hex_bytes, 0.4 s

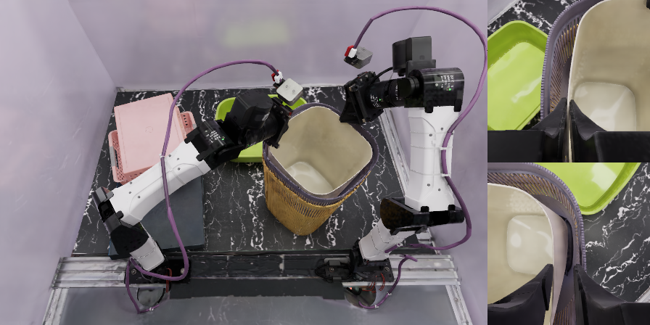R 244 578 482, -50 71 50, 75 7 65, 22. L 93 600 464, 67 39 63, 69 1 -73, 4. Camera 951, -2 86 51, 100 2 0

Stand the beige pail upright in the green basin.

6659F144848E9A39D8C368277F77AE7EA7477B5FFF
